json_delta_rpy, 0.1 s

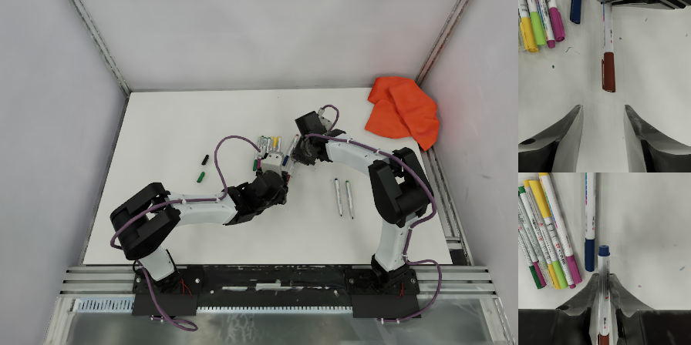R 394 -83 54, 53 16 -83, -32 -88 -36, 9. L 273 -23 72, 74 -40 -54, -34 -92 21, 34. Camera -165 10 949, 49 3 -87, 1 -100 -3

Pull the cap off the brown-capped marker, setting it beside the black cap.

{"right": {"rotation": {"roll": -0.2, "pitch": 0.0, "yaw": -0.1}, "grip": 0.00}, "left": {"grip": 0.40}}
